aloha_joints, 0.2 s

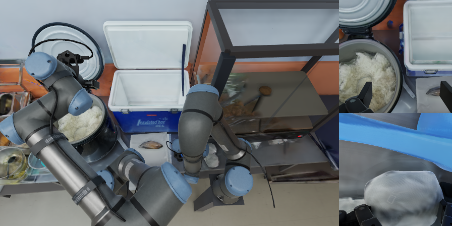R joints -19 -127 -151 -16 72 -36, 265 -190 40, 17 -46 -87, 94 35 0, 71. L joints -45 -52 -110 -84 71 41, 368 371 619, 49 3 -87, 0 -100 -4, 88. Camera -164 24 1234, 54 -3 -84, -3 -100 2
[-0.782, -0.916, -1.926, -1.466, 1.246, 0.717, 1.00, -0.325, -2.209, -2.630, -0.281, 1.263, -0.627, 0.81]

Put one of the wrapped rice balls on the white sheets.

[-0.782, -0.916, -1.926, -1.466, 1.246, 0.717, 1.00, -0.287, -1.984, -2.586, -0.556, 1.280, -0.590, 0.81]
